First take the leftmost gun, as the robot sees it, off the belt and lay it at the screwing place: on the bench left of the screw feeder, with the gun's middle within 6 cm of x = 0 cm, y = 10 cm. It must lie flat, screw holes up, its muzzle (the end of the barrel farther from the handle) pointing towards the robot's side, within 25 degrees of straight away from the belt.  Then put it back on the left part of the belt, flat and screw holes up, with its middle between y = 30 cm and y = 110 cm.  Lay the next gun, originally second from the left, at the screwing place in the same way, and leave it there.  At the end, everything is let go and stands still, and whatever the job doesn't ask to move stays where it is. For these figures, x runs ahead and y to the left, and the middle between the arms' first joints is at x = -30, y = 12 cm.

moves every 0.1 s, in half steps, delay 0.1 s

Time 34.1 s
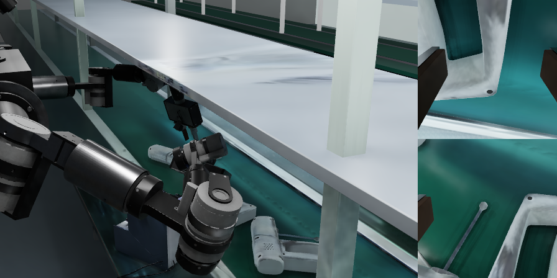C520 R502655588530556577588515455074e492624447 L483668710524595522431500573049e395609736

R519540528480518496500e502556588
R517536520481522498500e495554587
R513528514482524501500e492552586
R509522510484522502500e488548580
R506518507488522502500e483544571
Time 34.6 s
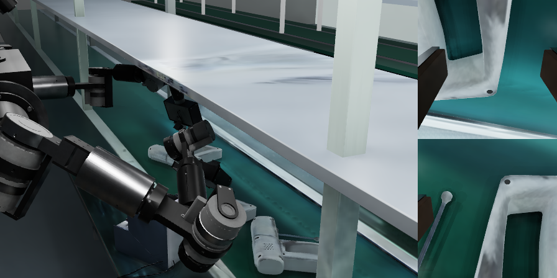C520 R507664592545569557577503436074e491637469 L483668710524595522431500573049e395609736

R501514503490520502500e482536562
R498510499491518505500e485528550
R498506499494514504500e488520538
R497504501497508501500e491512520
Re498504506
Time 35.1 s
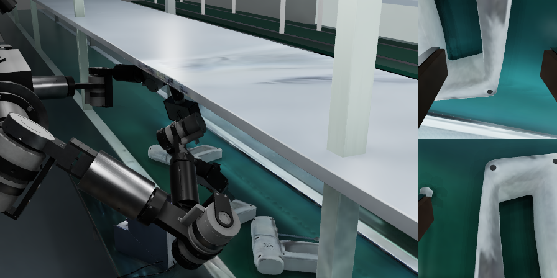C520 R507667592551573545567500425074e488644482 L483668710524595522431500573049e395609736

hold
hold
hold
hold
R501512503500500500475
R500522504500498500475
